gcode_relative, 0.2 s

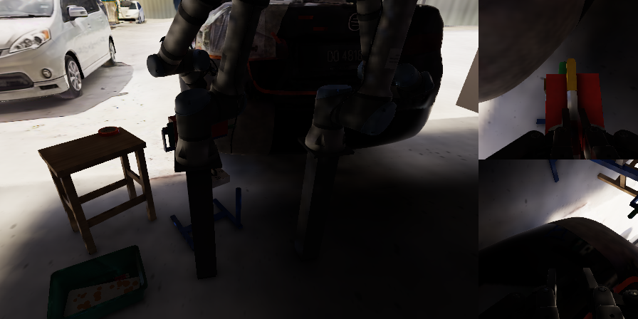R 174 -450 665, 55 59 -59, -11 75 65, 27. L 343 144 683, 24 -51 -83, -92 -38 -3, 10. Camera -888 276 1096, 85 -18 -49, -20 -98 0

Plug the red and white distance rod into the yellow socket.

T1 G91 G1 X0.0 Y0.0 Z0.0 A0.0 B0.0 C0.0 S26.3
T2 G91 G1 X0.2 Y-0.2 Z4.2 A0.0 B0.0 C0.0 S0.0
